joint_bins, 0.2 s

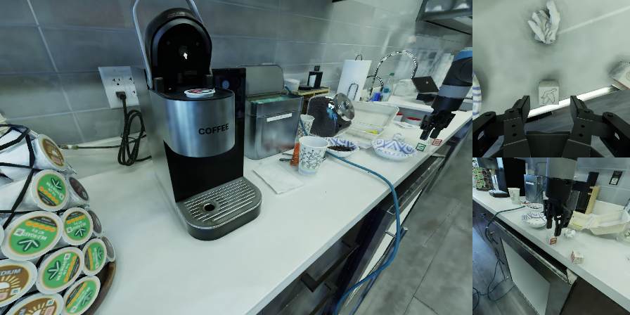R joints -232 -61 85 -115 -90 -35, 511 -446 66, 0 0 -100, -31 -95 0, 50. Camera 364 613 353, 72 -50 -48, -57 -82 0

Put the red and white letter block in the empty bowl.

128 130 130 123 128 128 150
